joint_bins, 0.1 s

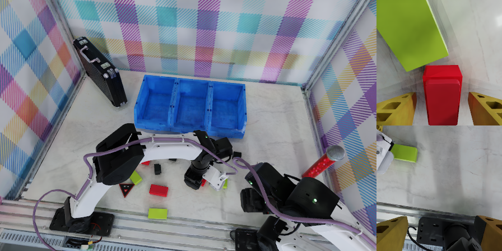R joints 52 38 48 -86 13 41, 94 -250 162, 33 5 -94, 15 -99 0, 71. L joints -62 127 96 -58 0 52, 199 -66 19, 0 0 -100, -91 41 0, 56. Camera -128 -44 833, 57 4 -82, 10 -99 2

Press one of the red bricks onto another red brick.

128 128 128 128 128 128 190 128 128 128 128 128 128 149
